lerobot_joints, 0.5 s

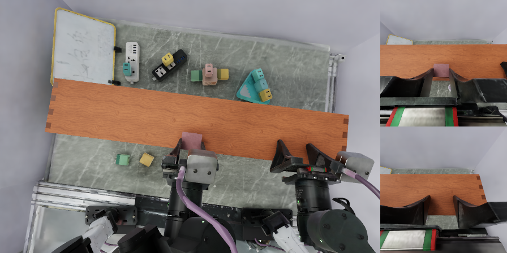R joints 30 61 83 -45 32 13, 292 -237 387, 94 -9 -34, -9 -100 0, 66. L joints -64 100 125 -60 -52 -28, 289 2 412, 93 -10 -36, -11 -99 -1, 44. Camera 298 8 853, 7 -1 -100, 2 -100 1
{"right_j1.pos": 29.6, "right_j2.pos": 61.4, "right_j3.pos": 82.5, "right_j4.pos": -45.3, "right_j5.pos": 32.2, "right_j6.pos": 13.4, "right_grip.pos": 71, "left_j1.pos": -64.3, "left_j2.pos": 99.6, "left_j3.pos": 124.5, "left_j4.pos": -60.3, "left_j5.pos": -52.3, "left_j6.pos": -28.3, "left_grip.pos": 48}

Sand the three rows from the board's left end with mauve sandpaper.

{"right_j1.pos": 29.5, "right_j2.pos": 62.1, "right_j3.pos": 83.2, "right_j4.pos": -50.4, "right_j5.pos": 31.6, "right_j6.pos": 13.1, "right_grip.pos": 72, "left_j1.pos": -64.4, "left_j2.pos": 102.4, "left_j3.pos": 127.3, "left_j4.pos": -63.5, "left_j5.pos": -54.5, "left_j6.pos": -30.3, "left_grip.pos": 31}
